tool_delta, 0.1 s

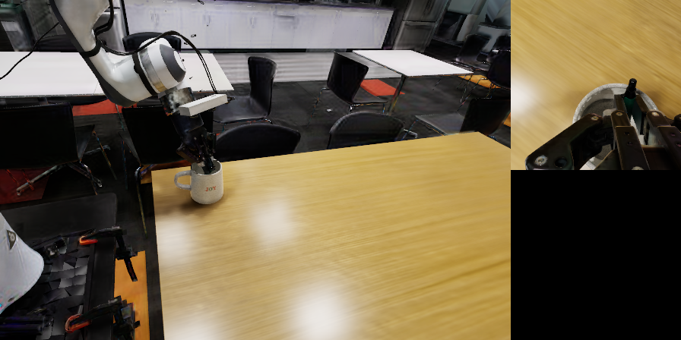R -90 467 635, 45 82 -34, -59 -2 -81, 14. Camera 579, 5 59 81, 100 -9 0

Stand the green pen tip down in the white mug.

R499491506500505504486
